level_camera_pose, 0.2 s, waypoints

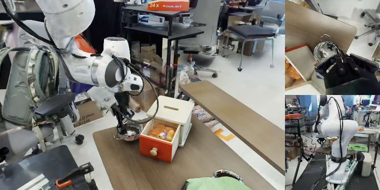R -80 561 731, 1 100 1, -69 0 73, 9. Camera 601, 0 50 86, 100 0 0
R480640433501600501431500573009

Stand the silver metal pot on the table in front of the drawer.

R478638430500600500432500573000
